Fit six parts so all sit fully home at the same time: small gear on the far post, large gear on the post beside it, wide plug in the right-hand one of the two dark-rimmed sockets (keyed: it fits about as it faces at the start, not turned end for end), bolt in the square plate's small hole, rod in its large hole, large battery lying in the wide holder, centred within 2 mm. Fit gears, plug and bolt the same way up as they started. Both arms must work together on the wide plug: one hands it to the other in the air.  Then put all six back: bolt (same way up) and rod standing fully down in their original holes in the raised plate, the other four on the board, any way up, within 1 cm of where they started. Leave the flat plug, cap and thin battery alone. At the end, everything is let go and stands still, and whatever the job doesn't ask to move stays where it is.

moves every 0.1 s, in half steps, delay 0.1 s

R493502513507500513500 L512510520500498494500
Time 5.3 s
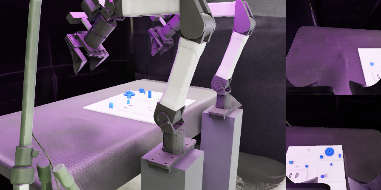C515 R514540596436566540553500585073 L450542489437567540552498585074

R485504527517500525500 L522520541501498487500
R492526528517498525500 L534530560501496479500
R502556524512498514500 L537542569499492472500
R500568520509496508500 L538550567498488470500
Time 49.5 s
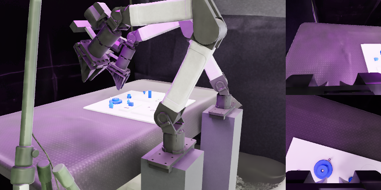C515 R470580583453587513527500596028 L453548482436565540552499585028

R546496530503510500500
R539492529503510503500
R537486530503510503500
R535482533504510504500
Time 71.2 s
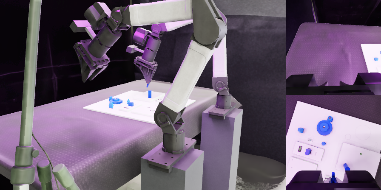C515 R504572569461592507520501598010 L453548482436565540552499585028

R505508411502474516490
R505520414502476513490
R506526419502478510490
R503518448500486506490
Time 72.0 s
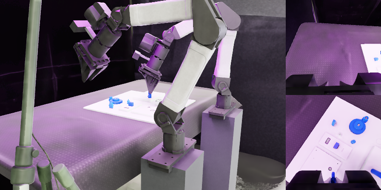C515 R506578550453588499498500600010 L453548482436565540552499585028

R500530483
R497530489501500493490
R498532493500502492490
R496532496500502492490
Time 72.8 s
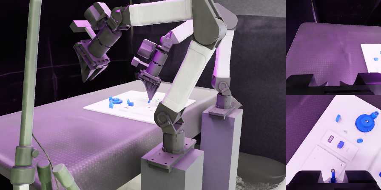C515 R506584548456590498496500600010 L453548482436565540552499585028

R499520496
R499516496
R499514496
R499514496
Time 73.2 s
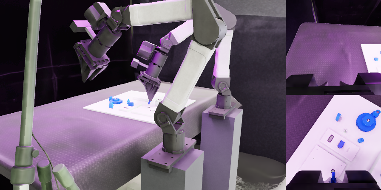C515 R506585548457590498496500600010 L453548482436565540552499585028

R496514496
R499512496
R500506497
hold
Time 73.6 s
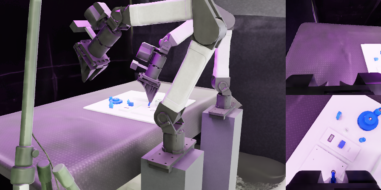C515 R506587547458591498497501600010 L453548482436565540552499585028

hold
hold
R500506503501500499490
R499514504501500496490
R501516504
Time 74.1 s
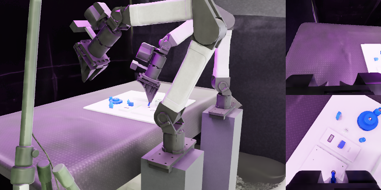C515 R506587547458591499497500600010 L453548482436565540552499585028

R503514503
R506508503
R510510504
R514512503
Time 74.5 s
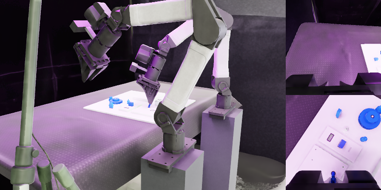C515 R506589547459591499497500600010 L453548482436565540552499585028

R517514503
R514514503501500484490
R511514503502500474490
R501512501502500466490
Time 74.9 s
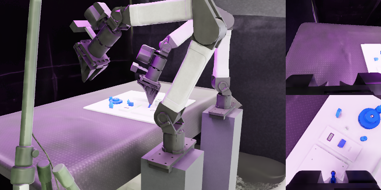C515 R506589547460592499498500600010 L453548482436565540552499585028

R496512501502500463490
R493514502502500463490
R493516502502500466490
R493514502501498470490
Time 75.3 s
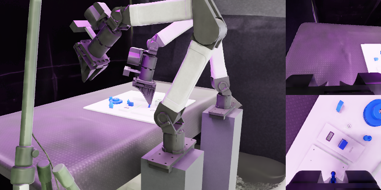C515 R506589547479598500498500600010 L453548482436565540552499585028

R493512502501498476490
R496510501501498484490
R496506501500498492490
R496500501
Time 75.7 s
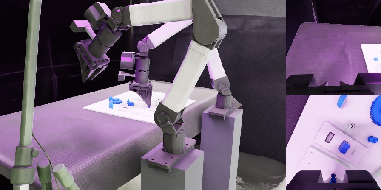C515 R505591547490600500498500600010 L453548482436565540552499585028

R496500501
R496500501
R496500501
R496500501
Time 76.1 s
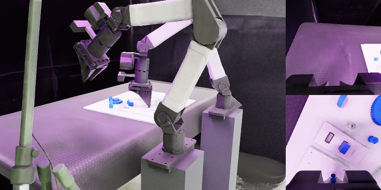C515 R505591547492600500498500600010 L453548482436565540552499585028

hold
hold
hold
hold
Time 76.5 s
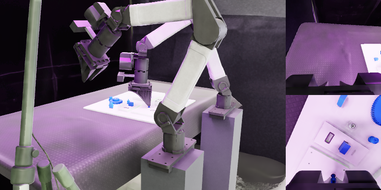C515 R505591547493600500497500600010 L453548482436565540552499585028

R499498501499500501521
R499498501500500503521
R499498499501500501519
hold
R497496500
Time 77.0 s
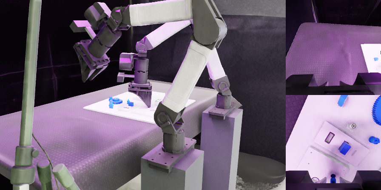C515 R505592547493600500497500600032 L453548482436565540552499585028

R499496501
R499474501499502507500
R500450500499500513500
R514422517500508520505
R529398533502518527505
R549418553502528524508
R561452567503534514500
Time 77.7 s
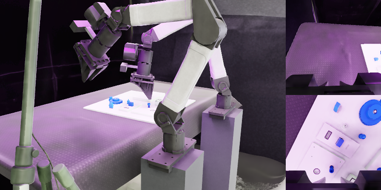C515 R507581550483599500500500600037 L453548482436565540552499585028

R562484562501534504500
R562496560503534503500
R563496561503536506500
R558492558503534508500
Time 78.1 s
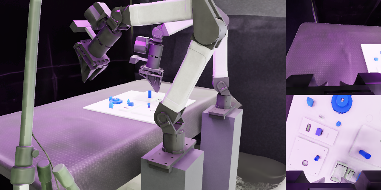C515 R517578562480598505519499598040 L453548482436565540552499585028

R558492561503534508505
R559494563502534507505
R558496558503534506500
R550502549501528504500
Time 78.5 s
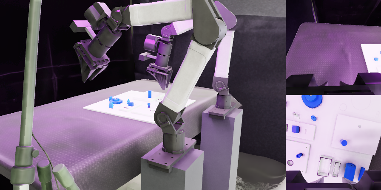C515 R525577571479597509535499594044 L453548482436565540552499585028

R542506537500522503500
R537508530499518501500
R532508525500514503500
R524504518500510503500
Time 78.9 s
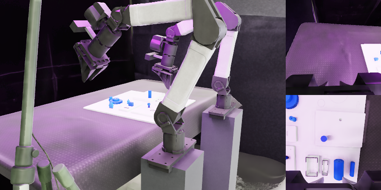C515 R531579579480597512548499588044 L453548482436565540552499585028

R520508511499506501500
R514510505
R513516501499502499500
R513518498
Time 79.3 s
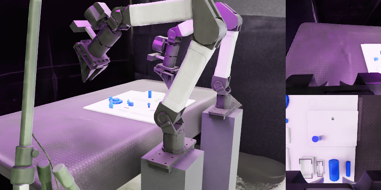C515 R532580581480597514551498586044 L453548482436565540552499585028

R513520498496502496500
R514520500496502496500
R513516498496502496500
R513512496
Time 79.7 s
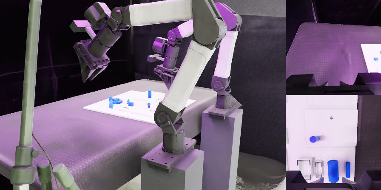C515 R533582582481597513552498586044 L453548482436565540552499585028

R511510494
R511510494
R511510494
R507508496
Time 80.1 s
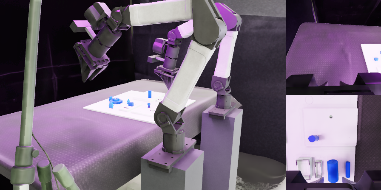C515 R534582582482597513552498585044 L453548482436565540552499585028

R503504497
hold
hold
hold
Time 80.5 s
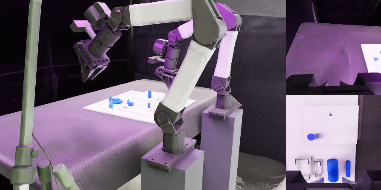C515 R534583581482598512552499585044 L453548482436565540552499585028

R499512501499496499500
R497522500499492496500
R499528501496492493500
R500522500496492493500
